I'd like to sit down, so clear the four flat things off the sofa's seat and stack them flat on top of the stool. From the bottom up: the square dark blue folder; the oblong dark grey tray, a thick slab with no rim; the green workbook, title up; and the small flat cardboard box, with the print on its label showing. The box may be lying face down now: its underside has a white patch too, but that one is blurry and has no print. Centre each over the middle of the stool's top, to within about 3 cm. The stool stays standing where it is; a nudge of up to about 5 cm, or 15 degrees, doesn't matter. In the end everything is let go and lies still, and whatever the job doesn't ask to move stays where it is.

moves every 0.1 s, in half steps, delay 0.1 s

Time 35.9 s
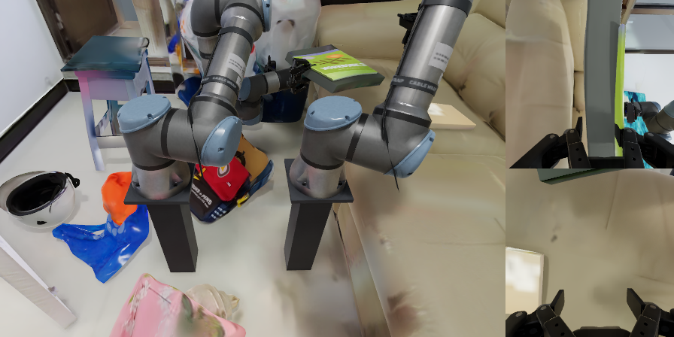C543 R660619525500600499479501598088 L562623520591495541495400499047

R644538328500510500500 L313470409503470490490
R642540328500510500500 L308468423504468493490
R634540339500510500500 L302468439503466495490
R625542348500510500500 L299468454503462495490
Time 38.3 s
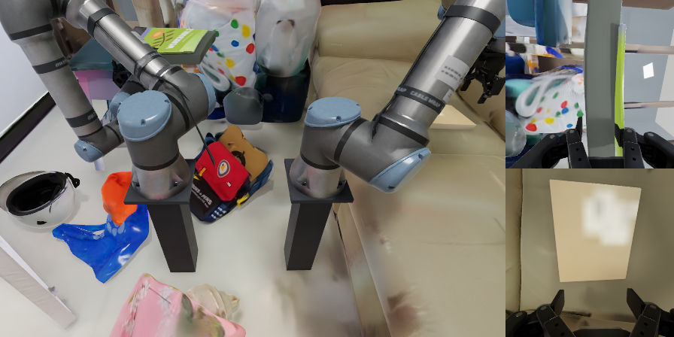C543 R697630481499600499488501599088 L414608517513489599497401489047

L284500502500466500490
L283500499500468500490
L295500497501470498490
L305500495501472498490
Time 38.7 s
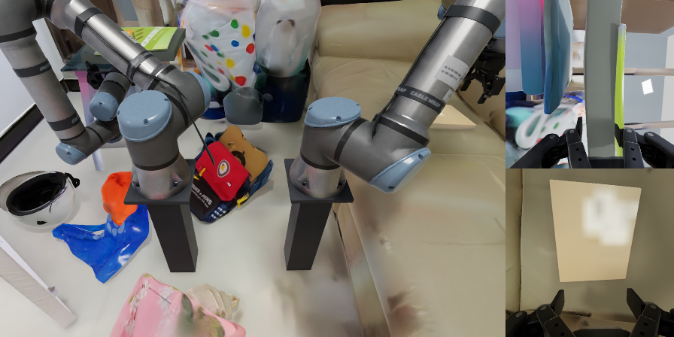C543 R697630481499600499488501599088 L388608518499488599498401488047

L327508495501474498490
L345514495500478500490
L381532496500482500490
L412550496498488499490
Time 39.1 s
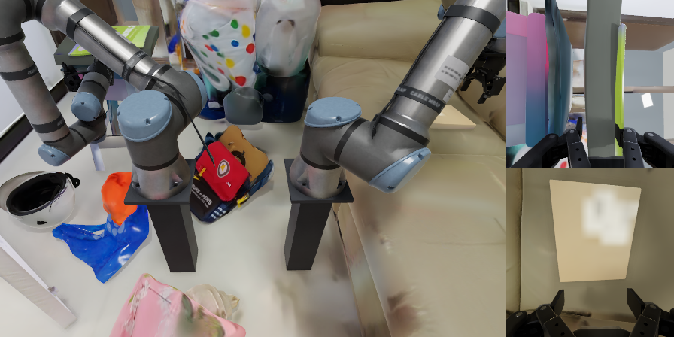C543 R697630481499600499488501599088 L367609518488488599499401488047

L445554497498492499490
L468556497
L483542498
L491530500
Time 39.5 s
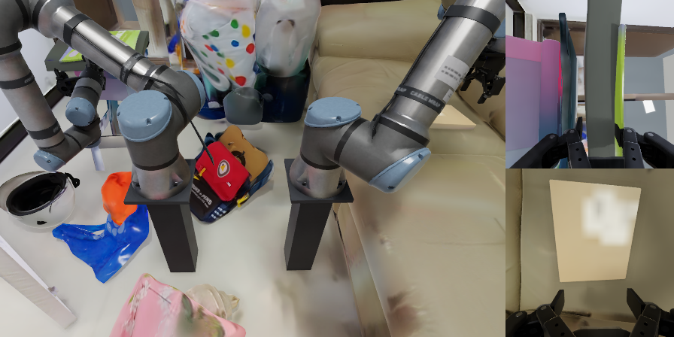C543 R697630481499600499488501599088 L359614517485488598500401488047

L496518500
L496510498
L498506499
L498504499
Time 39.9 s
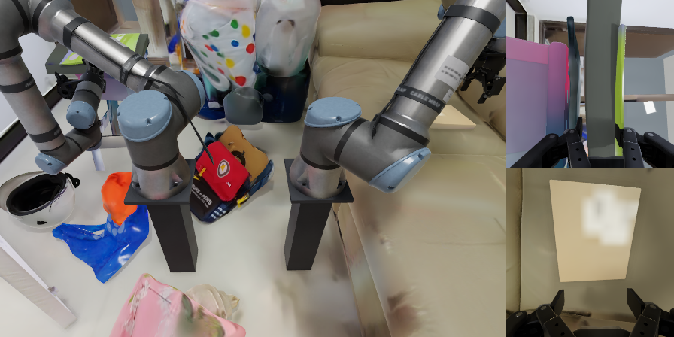C543 R697630481499600499488501599088 L358617517484489598500401488047

L498504499
hold
hold
hold
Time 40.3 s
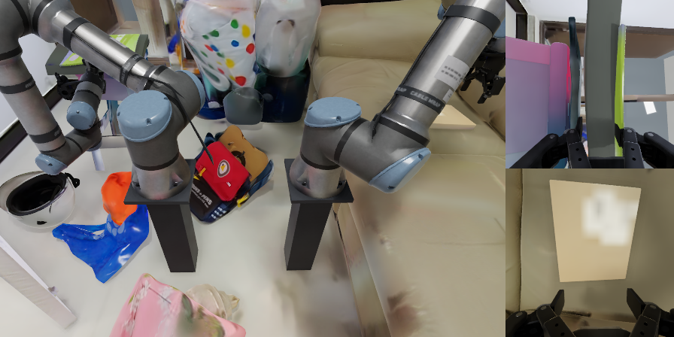C543 R697630481499600499488501599088 L358617517484489598500401489047

hold
hold
R516524504501500498500 L502500501500500500523
R535550507500498496500 L502502501500500500523
R557584511501496494500 L506502476500500500523
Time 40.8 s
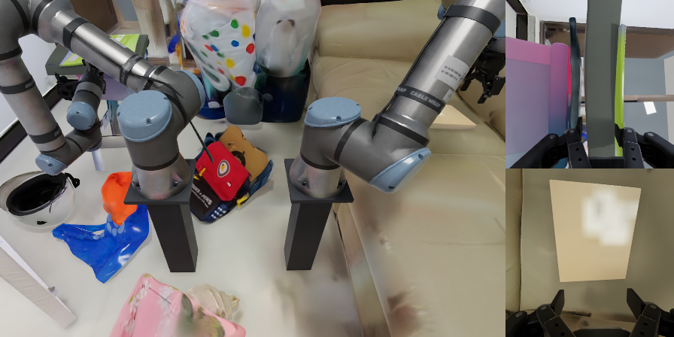C543 R697630482500600499488501599088 L358617517484489598500401489047

R575610511502496492500 L509502451500500500523
R566614511502496492500 L513498435496500500523
R555614508501496494500 L515494427490500497508
R521592502 L514480446471500494500
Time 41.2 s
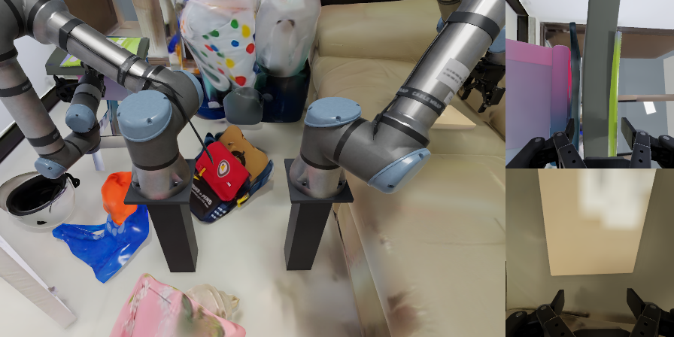C543 R704641483502600500487500599088 L358617513484489598500401489070

R494572499500498500500 L513466466456500493500
R460546491498504504500 L507462504453502492500
R433528482498508508500 L503462533456502493500
R402510472498520508500 L500468563469502495500
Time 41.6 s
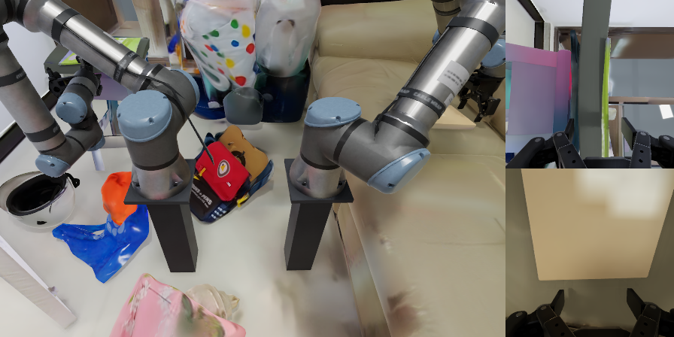C543 R705650483503600500486501599088 L359614508483504598497400503070

R380494466501530507500 L495472585479502496500
R362486463501538503500 L490474598489502499500
R349484461501544503500 L486474607
R351486467502544501500 L484474611
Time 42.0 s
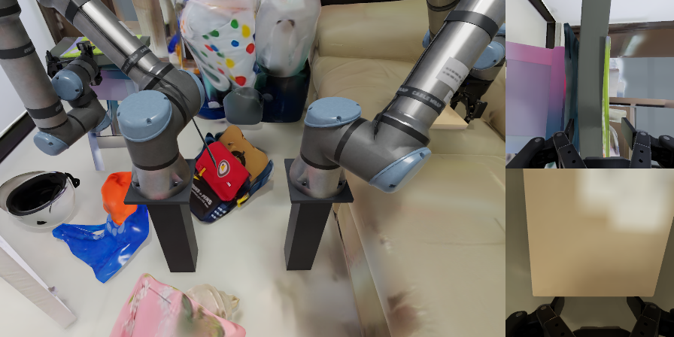C543 R692651479500600499497501600088 L358611517483515598495401514070

R357488472502542501500 L483474613
R379492481502536501500 L486476598
R402494486502530501500 L488480586
R434496493500520500500 L492484559
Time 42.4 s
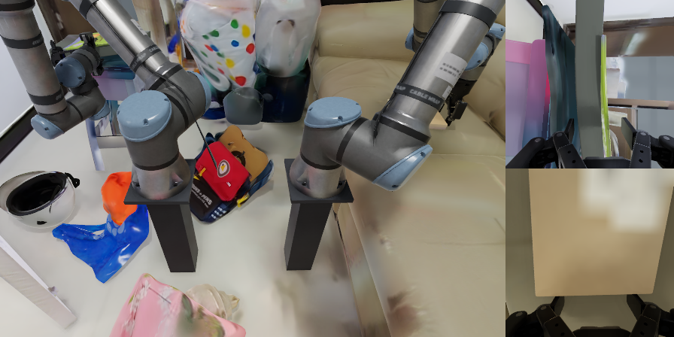C543 R675649475500600500514500599088 L356608530484515597496401515070

R460498495500512500500 L496490538
R479500498500506500500 L498492521
R489500499 L501494512
R496500500 L502496505
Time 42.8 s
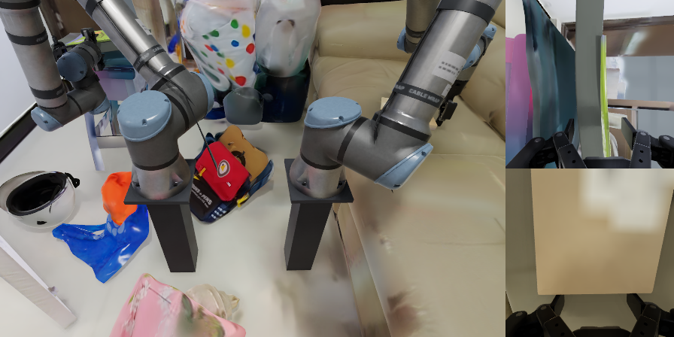C543 R668649475500600500521500598088 L355607535484515597496401515070

L503496504
L502496501
hold
hold
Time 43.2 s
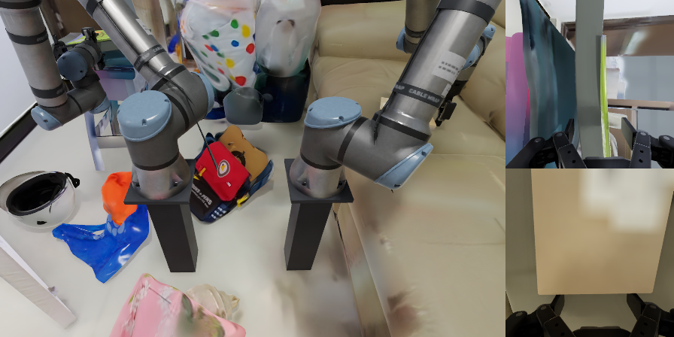C543 R668649475500600500521500598088 L355607536484515598496401515070

hold
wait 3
R473500504 L499512502490500497500
R444500509 L498520504481500497500
R406500517 L497530505473500495500
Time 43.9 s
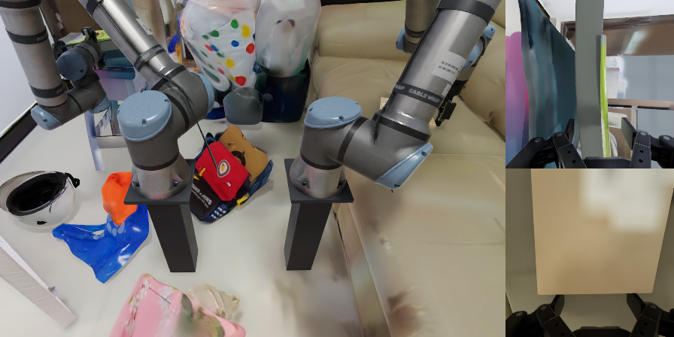C543 R667649475500600500521500598088 L355607536484516597495401515070

R378500523 L499536506469500495500
R360500528 L500534504471500496500
R350500529 L502530501473500495500
R356500536500492500500 L505520487481500497500
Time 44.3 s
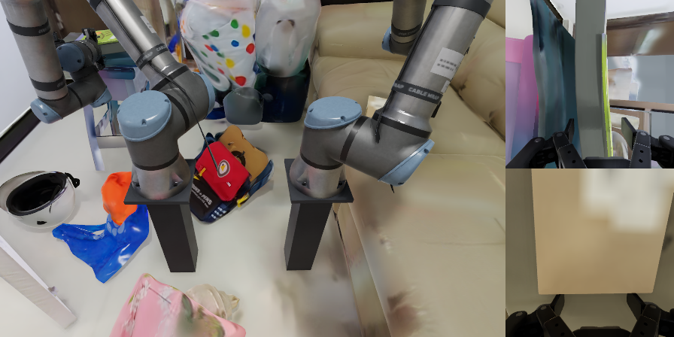C543 R654649478500600500521500598088 L354610536484527595494404527070

R364500543500482500500 L507512472487500498500
R382500547500470500500 L507508463494500499500
R396500550500458500500 L506504458
R416500542500460500500 L506504467
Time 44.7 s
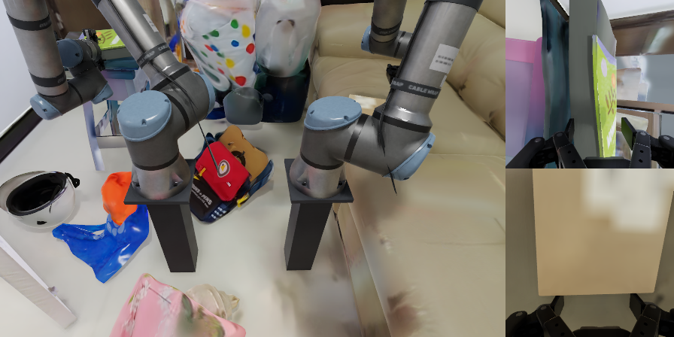C543 R638649483500600500515500599088 L355612534485533593493406532070

R429500533500466500500 L505502478
R458482521500478500500 L502502487
R483462511500486500500 L501502494
R488430505500492500500
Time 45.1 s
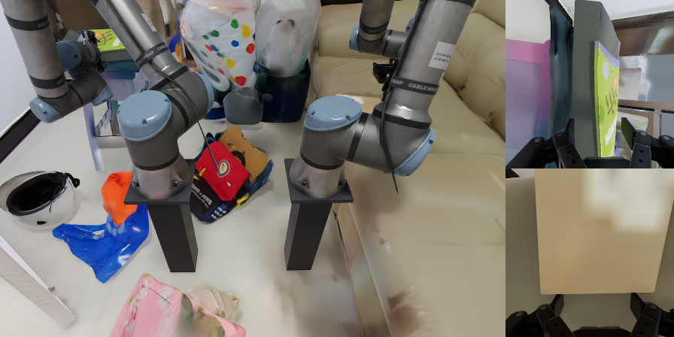C543 R630648487500600500500500600088 L356612531485533593493406533070

R488404501
R479370501
R470344501
R467340499
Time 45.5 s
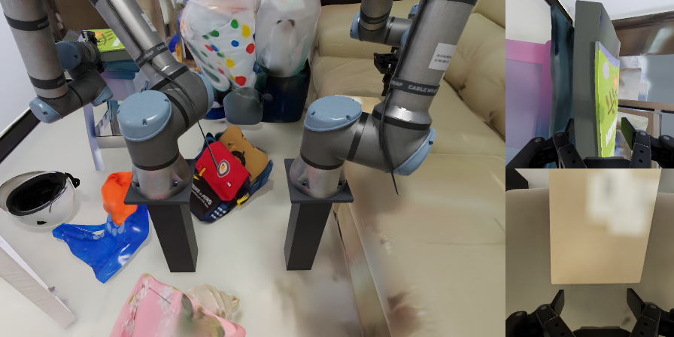C543 R628640487500600500498500600088 L356612530485533593493406533070

R467342499
R472370497
R477396497
R483432498
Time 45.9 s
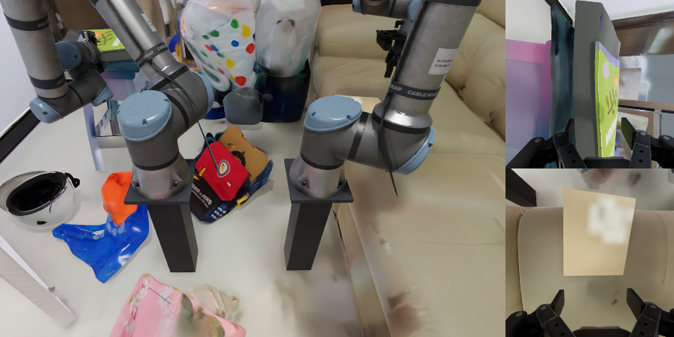C543 R624619488500600500497500600088 L356612530485533593493406533070

R489458499
R494478499
R497488501
R498494499
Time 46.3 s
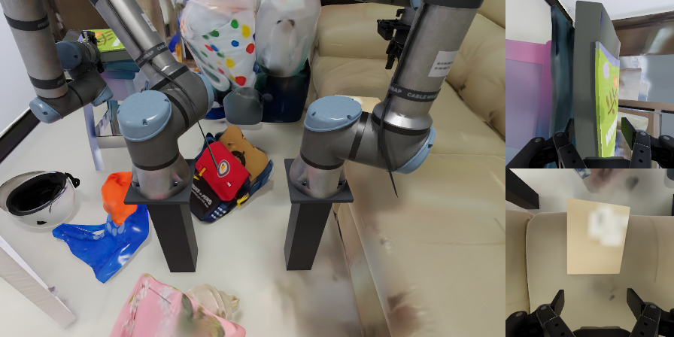C543 R623613487500600500497500600088 L356612530485534593493406533070

hold
hold
hold
hold
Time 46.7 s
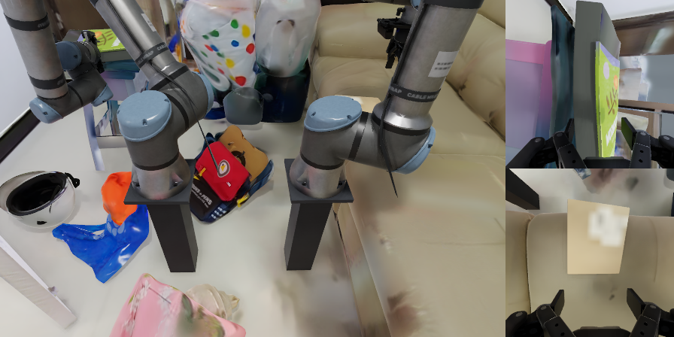C543 R623612487500600500497500600088 L356612530485534593493406533070

hold
L501500494500500500472
L502498487500500500472
L504498484500500500472
L504498479
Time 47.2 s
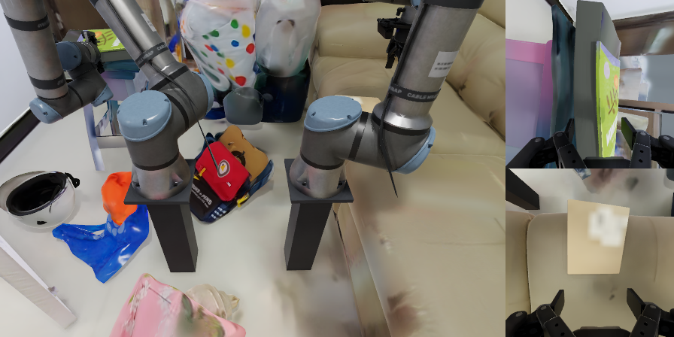C543 R623612487500600500497500600088 L356612530485534593492406533065

L499496493500500500481
L497496505
L494496517
L493494528
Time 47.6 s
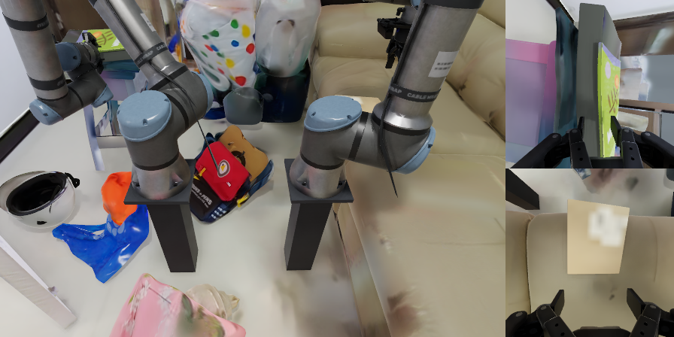C543 R623612487500600500497500600088 L356613529485534593492406533042

L492496529
L492498529
L495498522
L496500516
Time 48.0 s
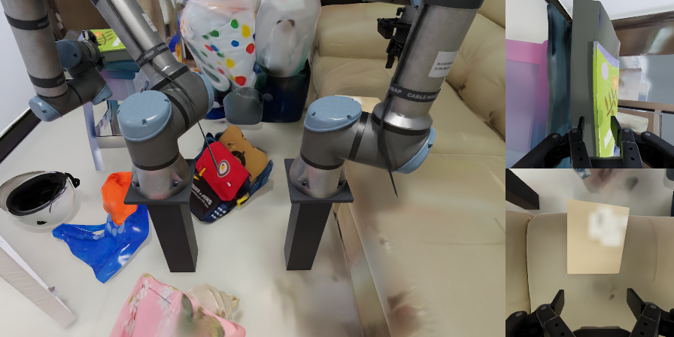C543 R623612487500600500497500600088 L355612532485534593492406533042

L502496483506500501500
L507494454513500502500
L514494433535500507500
L518496420555500510500
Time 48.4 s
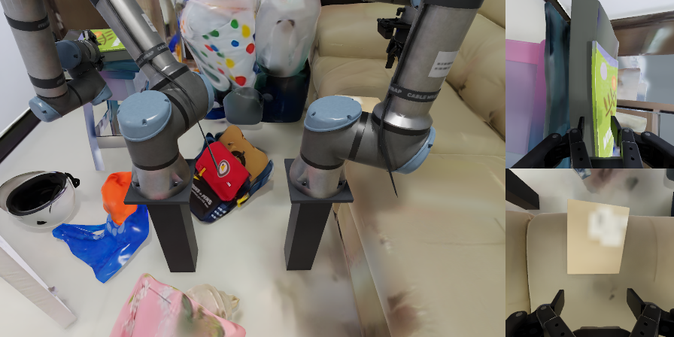C543 R623612487500600500497500600088 L355611531485531594493405531042

L555498427560506510500
L591500436558512509500
L640504455542520506500
L675506470525526504500
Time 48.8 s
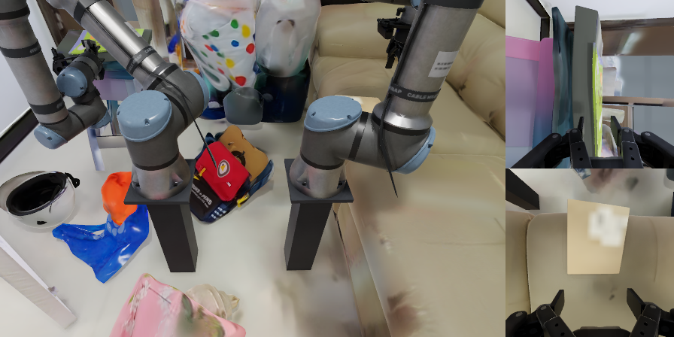C543 R623612487500600500497500600088 L360610523485509599497400508042

L705508481513530502500
L724510488506534501500
L736514490502536501500
L742518491502538501500
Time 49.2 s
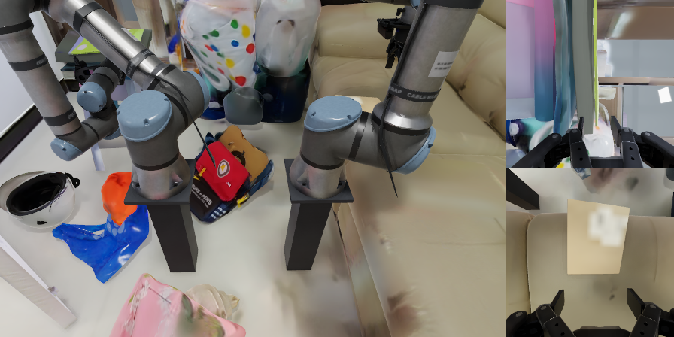C543 R623612487500600500497500600088 L383611521497500600498400500042

L744526488500538500500
L745530486500540500500
L744538483500542500500
L743542480500542500500
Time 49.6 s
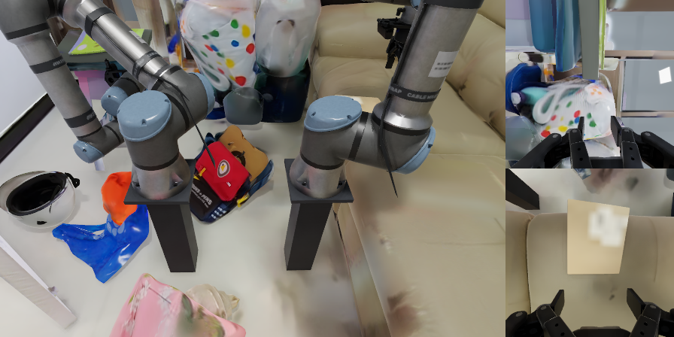C543 R623612487500600500497500600088 L412614520513500599498400500042

L742548475500544500500
L741552472502546501500
L741556468502548501500
L740558465502550501500
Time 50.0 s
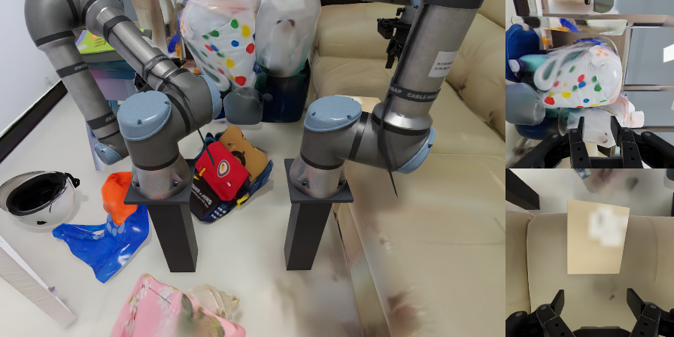C543 R623612487500600500497500600088 L441620517531500595499400500042

L737560462501552503500
L736562459501554503500
L736562454499556502500
L736562452499556502500
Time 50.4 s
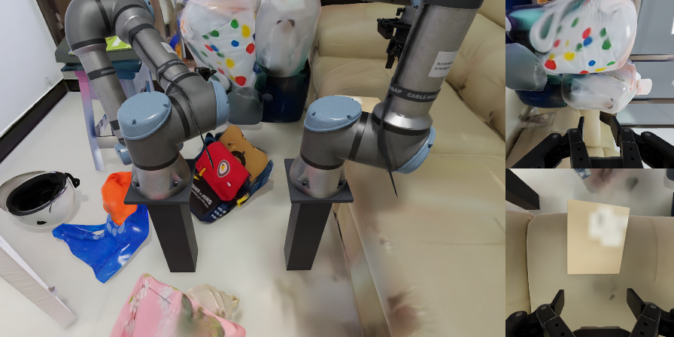C543 R623612487500600500497500600088 L470627513551500586499400500042

L737560450500558500500
L736560447500560500500
L736556447502560501500
L737554445502562501500
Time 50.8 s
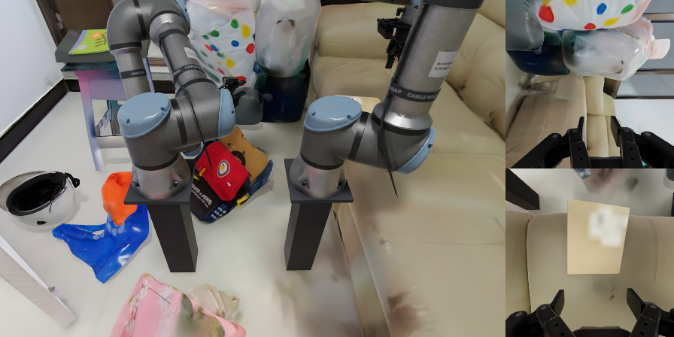C543 R623612487500600500497500600088 L498634508570500572500400500042

L737550444500564500500
L737544444500564500500
L738538442500566500500
L740532443500568500500
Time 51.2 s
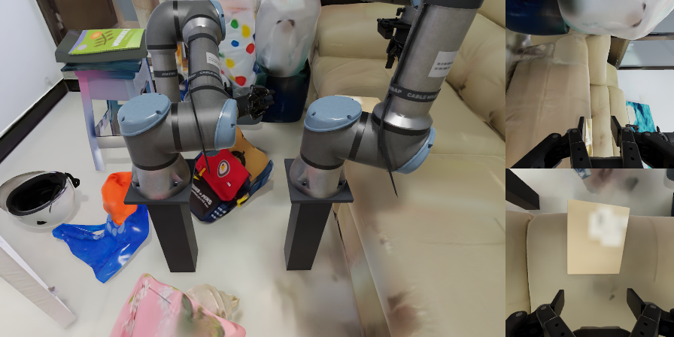C543 R623612487500600500497500600088 L526641501586500551500400500042

L741524441500570500500
L741516441500572500500
L728506448500566500500
L716500455500558500500
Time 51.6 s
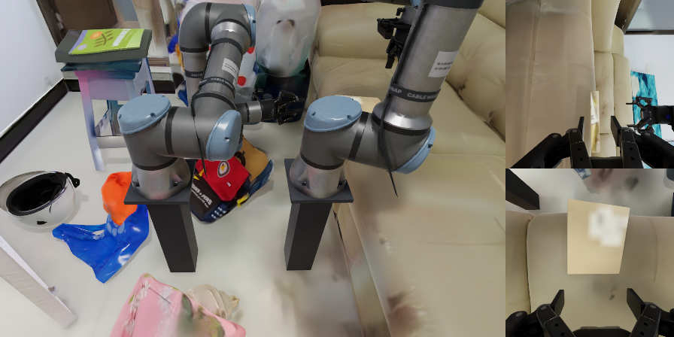C543 R623612487500600500497500600088 L555645495597500524500400501042

L689496468502542501500
L666496479503528499500
L630496488503516499500
L602498494500508500500
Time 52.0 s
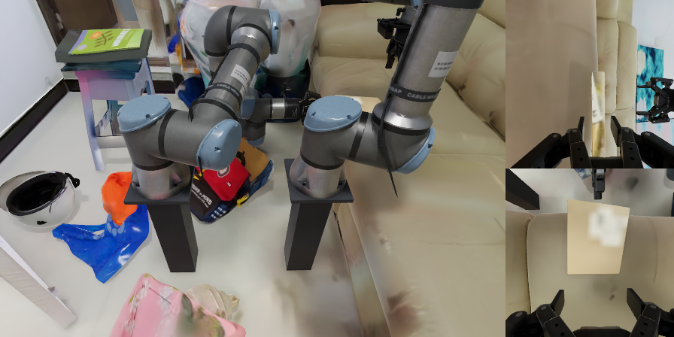C543 R623612487500600500497500600088 L579645491600500505500400500042

L566500498
L541500499
L521500499
L509500500
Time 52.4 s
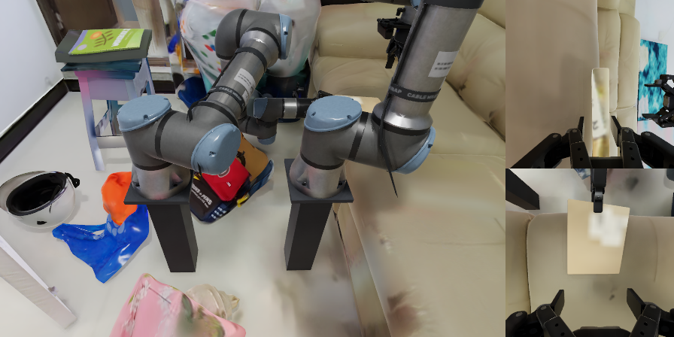C543 R623612487500600500497500600088 L588644490600500502500400500042

hold
hold
hold
hold
L500500500500500500460
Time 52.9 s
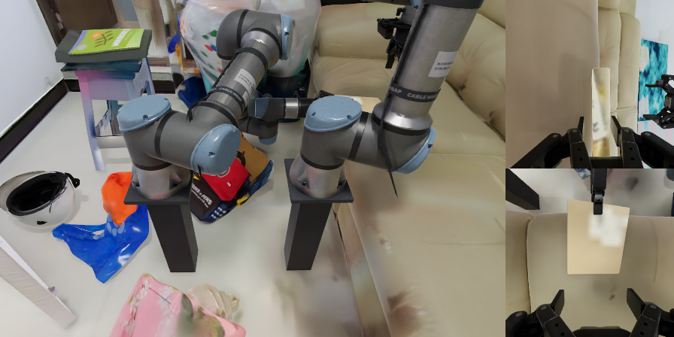C543 R623612487500600500497500600088 L589644490600500502500400500042

L500498500500500500460
L500498500500500500460
hold
L500476500500500500468
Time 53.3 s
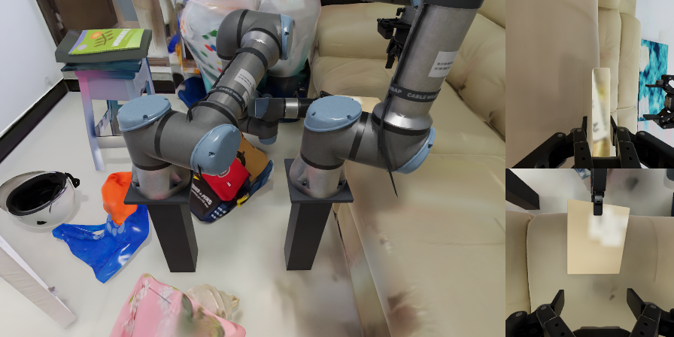C543 R623612487500600500497500600088 L589644490600500502500400500027

L500456500500500500479
L500430500500500500480
L500410500500500500481
L500412500500500500481
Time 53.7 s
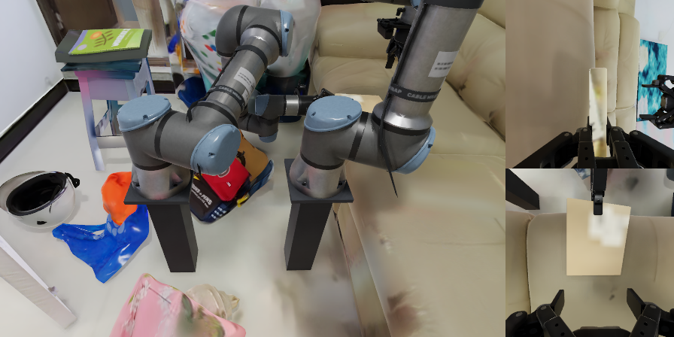C543 R623612487500600500497500600088 L589640490600500502500400501020

L500422500
L500444500
L500464500
L500480500
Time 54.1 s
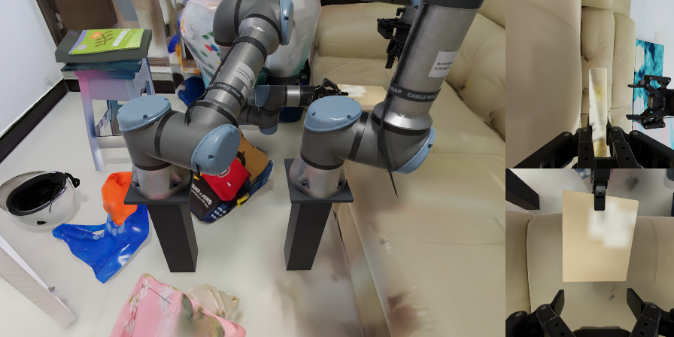C543 R623612487500600500497500600088 L589631490600500502500400501020

L500488500
L500494500
hold
hold
